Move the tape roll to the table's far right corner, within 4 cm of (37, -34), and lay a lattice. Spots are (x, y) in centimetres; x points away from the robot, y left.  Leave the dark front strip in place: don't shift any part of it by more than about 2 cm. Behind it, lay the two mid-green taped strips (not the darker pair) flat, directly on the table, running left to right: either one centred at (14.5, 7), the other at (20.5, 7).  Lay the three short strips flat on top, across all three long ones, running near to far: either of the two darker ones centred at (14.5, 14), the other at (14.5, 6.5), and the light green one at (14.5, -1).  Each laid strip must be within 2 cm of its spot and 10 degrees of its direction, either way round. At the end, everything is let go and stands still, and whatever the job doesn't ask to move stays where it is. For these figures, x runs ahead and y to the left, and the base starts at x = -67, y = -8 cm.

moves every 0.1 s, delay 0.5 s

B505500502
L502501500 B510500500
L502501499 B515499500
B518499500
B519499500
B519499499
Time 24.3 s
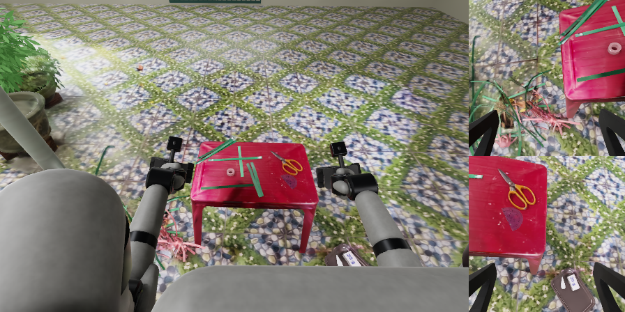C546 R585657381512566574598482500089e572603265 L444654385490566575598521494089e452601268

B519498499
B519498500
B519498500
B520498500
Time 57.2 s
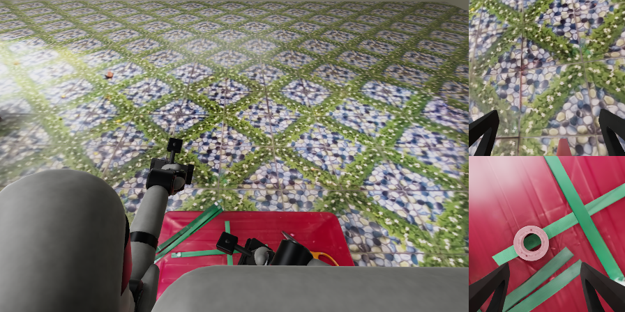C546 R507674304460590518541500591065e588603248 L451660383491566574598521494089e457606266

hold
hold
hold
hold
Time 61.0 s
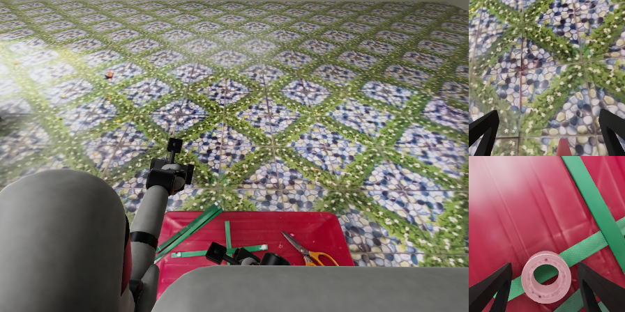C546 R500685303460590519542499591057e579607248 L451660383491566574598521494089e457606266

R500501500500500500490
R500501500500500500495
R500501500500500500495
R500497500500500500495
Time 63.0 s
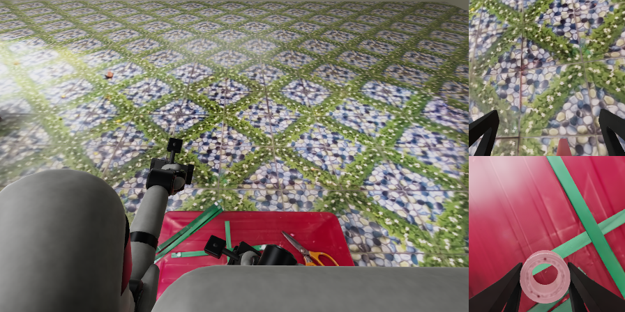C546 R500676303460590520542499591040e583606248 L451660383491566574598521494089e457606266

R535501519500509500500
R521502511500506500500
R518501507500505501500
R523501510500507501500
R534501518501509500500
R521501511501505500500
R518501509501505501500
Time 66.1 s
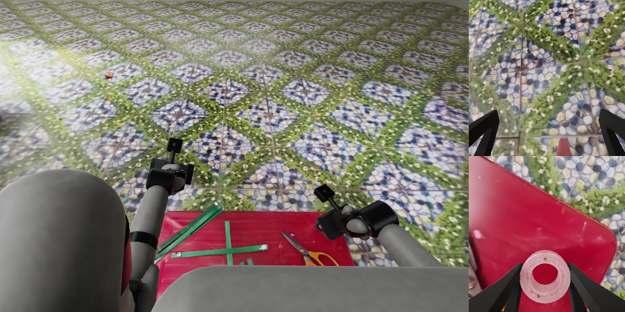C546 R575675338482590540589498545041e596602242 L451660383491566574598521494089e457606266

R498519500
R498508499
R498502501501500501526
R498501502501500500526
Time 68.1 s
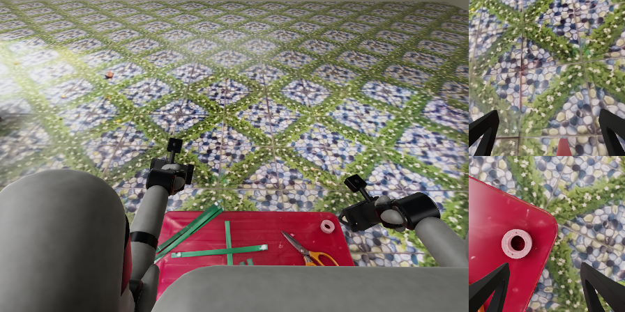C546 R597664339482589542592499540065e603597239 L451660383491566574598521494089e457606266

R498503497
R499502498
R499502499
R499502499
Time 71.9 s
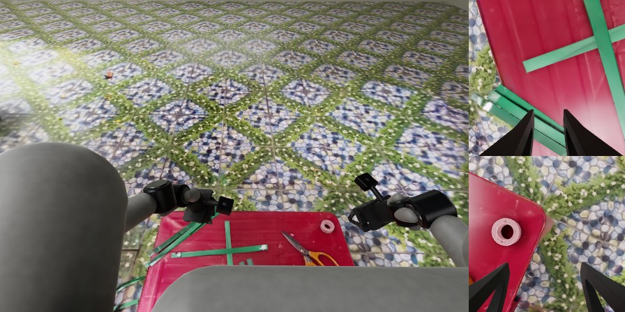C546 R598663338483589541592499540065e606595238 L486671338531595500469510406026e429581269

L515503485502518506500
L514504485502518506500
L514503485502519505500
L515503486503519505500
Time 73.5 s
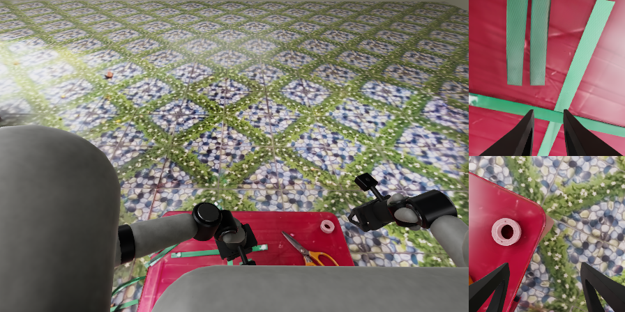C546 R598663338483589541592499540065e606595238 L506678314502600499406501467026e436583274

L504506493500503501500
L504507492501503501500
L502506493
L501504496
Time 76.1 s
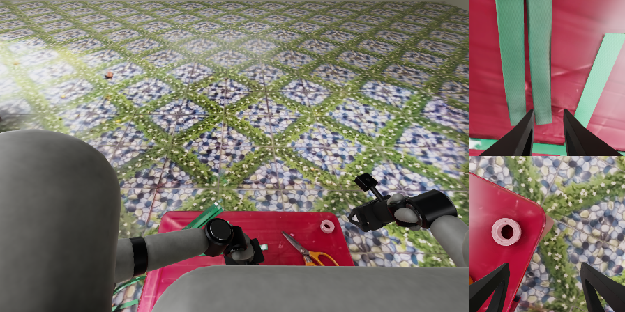C546 R598663338483589541592499540065e606595238 L508685308498600501403498475026e440587274

L502501502
L501501502
L502501502
L502501502
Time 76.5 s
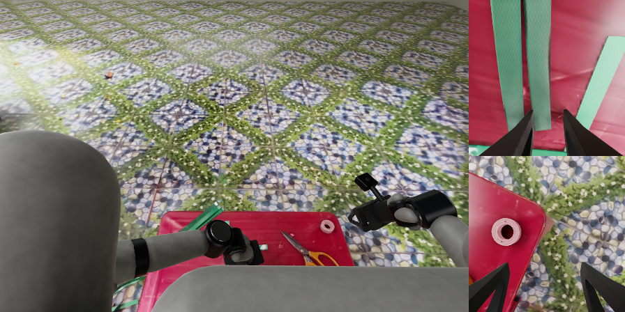C546 R598663338483589541592499540065e606595238 L508686307498600500403498475026e440587274

L501501502
L502501502
L502501502
L502501502
L502501502
L502501502
L502501502
L502501502
L502502502
L502504502
L502503502
L501503502
L501503501
L501503501
L501503502
L501503502
L501503502
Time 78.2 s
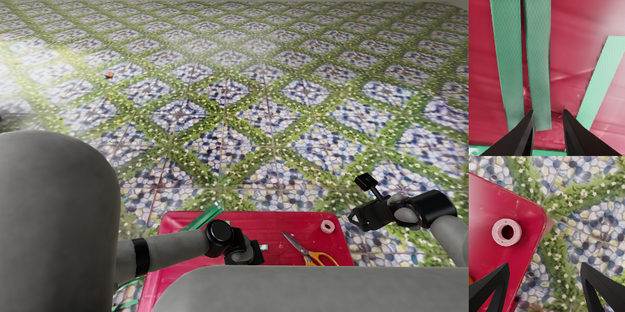C546 R598663338483589541592499540065e606595238 L509686308498600500403498475025e440587274

L501503502
L501503502
L501503502
L501503502
L501503502
L501503502
L501503502
L501502502
L501502502500499499495
L501502502500499499495
L501502501500499499492
L499502501500500500492
L498502500500500500492
L497502501500499500494
L499502501500500500494
L499501501500500500495
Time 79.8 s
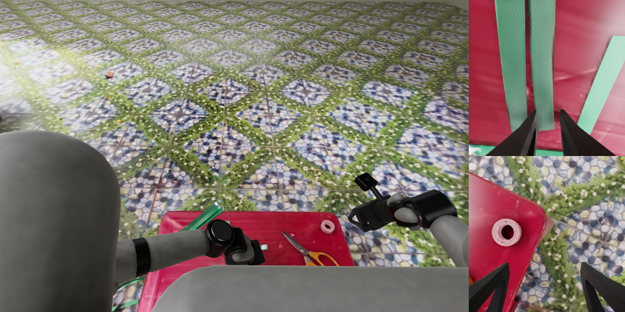C546 R598663338483590541592499540065e606595238 L509686308499600500403499475019e441587274

L499501501500500500495
L499499501500500500506
L499495501
L499487501
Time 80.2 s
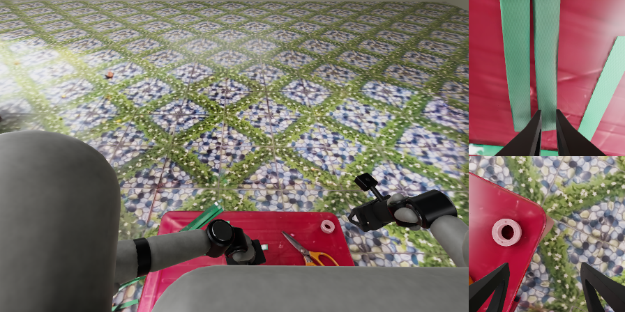C546 R598663338483590541592499540065e606595238 L510686308500600500403500475012e441588274

L499481500
L501478501
L500479500
L500488498
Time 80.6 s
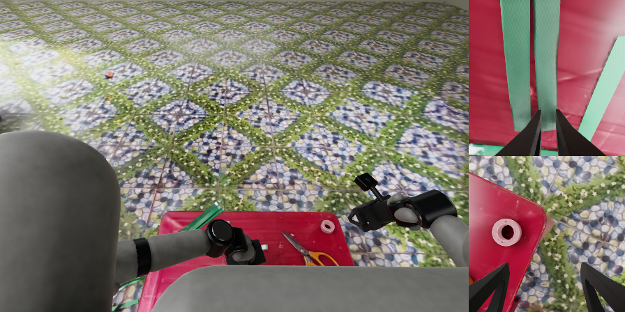C546 R598663338483590541592499540065e606595238 L510686308500600500403500475012e440587274

L499495498
L499499497
L500499497
L502499498
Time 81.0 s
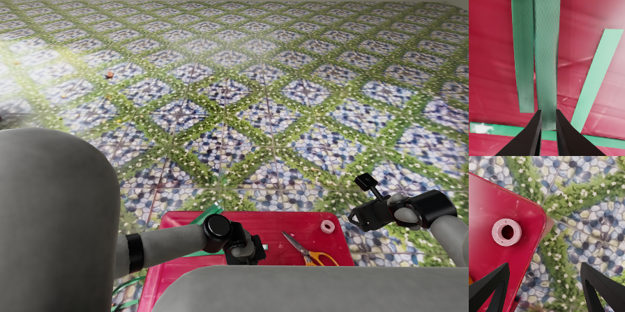C546 R598663338483590541592499540065e606595238 L510678308501600501403501475012e438584274

L502499498
L502499499
hold
hold
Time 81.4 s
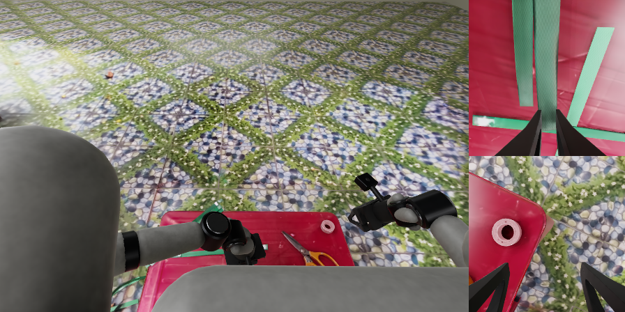C546 R598663338483590541592499540065e606595238 L509678308501600501403501475012e437583274

hold
L515501501500502500500
L530501503500504500500
L541500504500505499500
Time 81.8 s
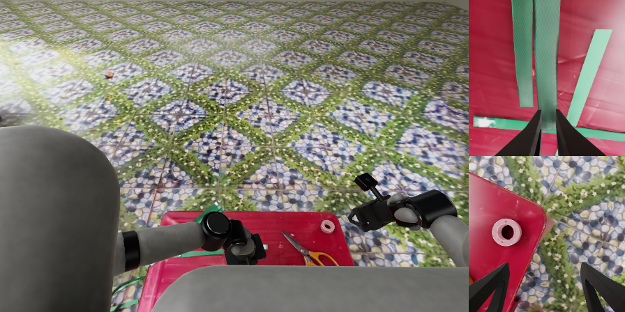C546 R598663338483590541592499540065e606595238 L510677308500600500403500475012e437584274

L527500503501503499500
L519512501500503500500
L517522501500503501500
L515518500
L513513500
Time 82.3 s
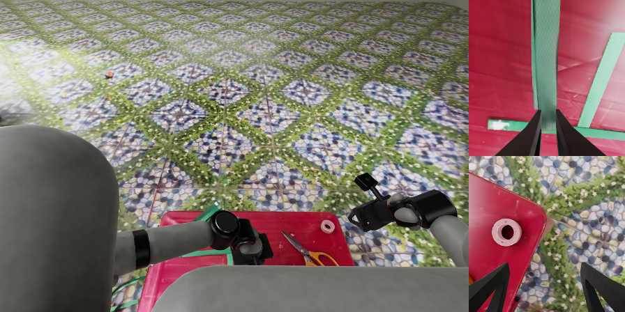C546 R598663338483590541592499540065e606595238 L518676309500600500403500478012e442586276

L504517501
L500515501
L501508500
L504502502
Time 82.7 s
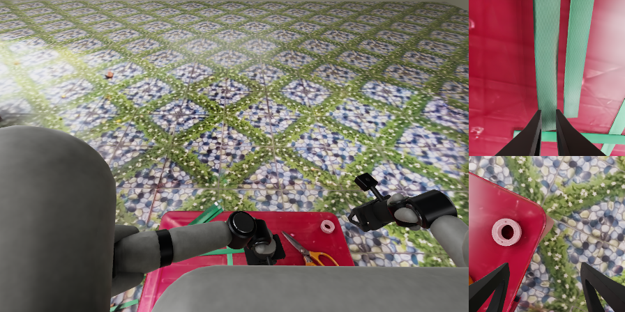C546 R598663338483590541592499540065e606595238 L524682309498600500402498481012e449590278

L503502502501501499514
L502503502500501499514
L502503501500500499510
L501502501
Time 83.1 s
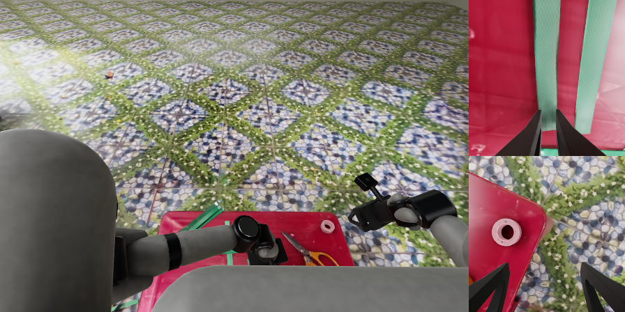C546 R598663338483590541592499540065e606595238 L524685309498600500402498481012e451592278

hold
hold
hold
L500488501
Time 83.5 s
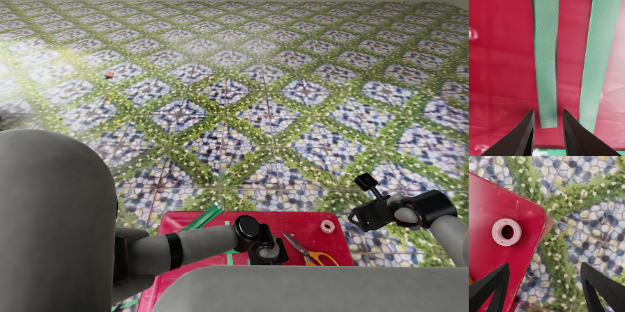C546 R598663338483590541592499540065e606595238 L525685309498600500402498482026e452592278

L500474500
L499480500
L494496501
L492504498
L494503498
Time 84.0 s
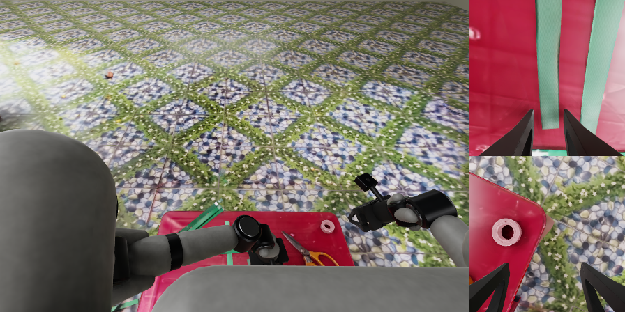C546 R598663338483590541592499540065e606595238 L526684309500600500402500482026e451592278

L495503497
L496503497
L497503498
L498502499
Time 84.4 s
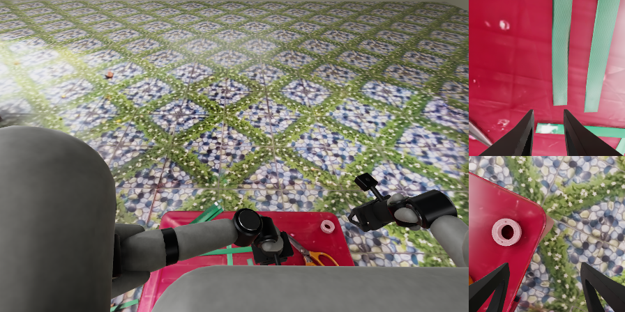C546 R598663338483590541592499540065e606595238 L528678310502600501402502483026e449590278

L498502499
hold
hold
hold
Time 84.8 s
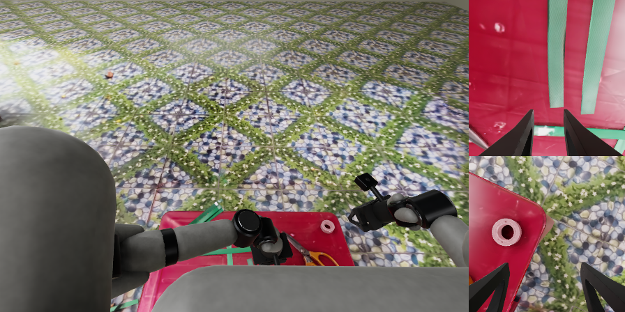C546 R598663338483590541592499540065e606595238 L527678310501600501402501482026e449590278

L494501501500493500500
L489501503500485500500
L486500503500481500500
L487500503500481499500
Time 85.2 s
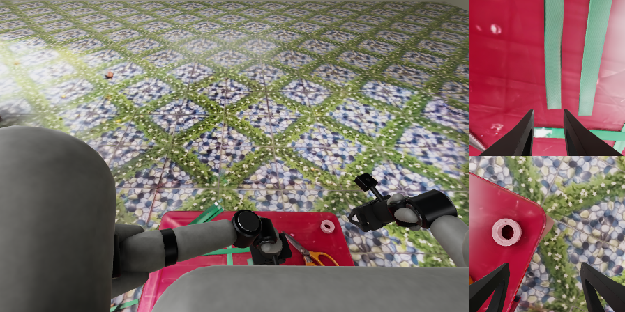C546 R598663338483590541592499540065e606595238 L526679309500600500402500482026e449590278

L487499504500482499500
L486500504500482500500
L487500504500481500500
L488500504500481499500
L487500504500481499500
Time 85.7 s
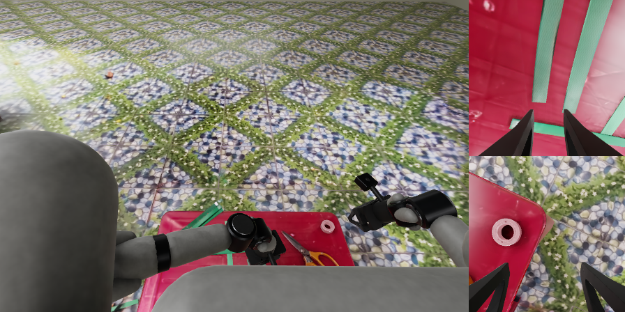C546 R598663338483590541592499540065e606595238 L521678311499600501409500459026e446591275

L486500504500482499500
L487499503500482499500
L488499504500481500500
L488500504500481500500
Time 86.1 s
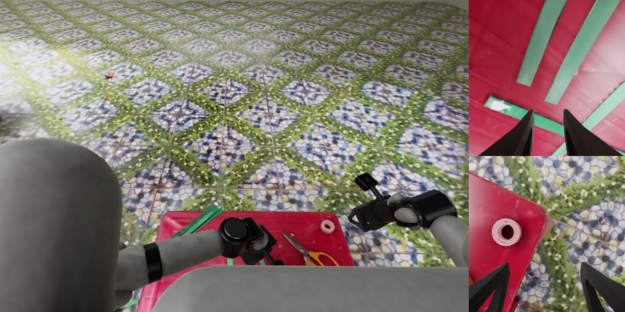C546 R598663338483590541592499540065e606595238 L515678313499600501423500436026e443592270

L488500504500482499500
L487499504500482499500
L487499505501481499500
L488500505501481499500
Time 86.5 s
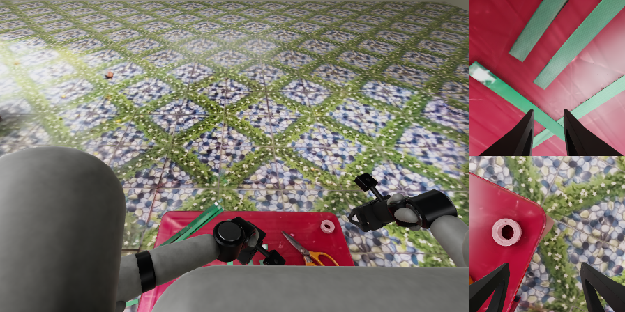C546 R598663338483590541592499540065e606595238 L509678314499600501443500418026e441593266

L488500504501482499500
L486501506501482499500
L485503507501481499500
L486506508502486500500
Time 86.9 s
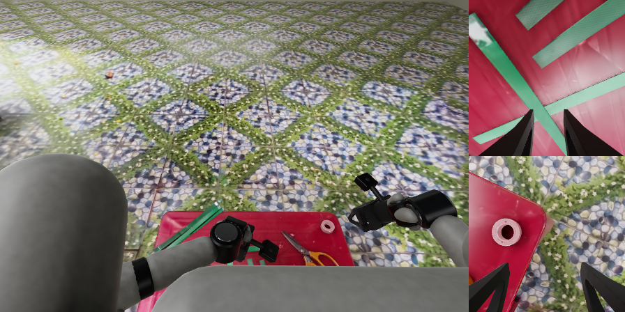C546 R598663338483590541592499540065e606595238 L503677316499600500467499406026e441595263

L492507506502493499500
L493507505501496499500
L492507506501496500500
L493506505502496500500
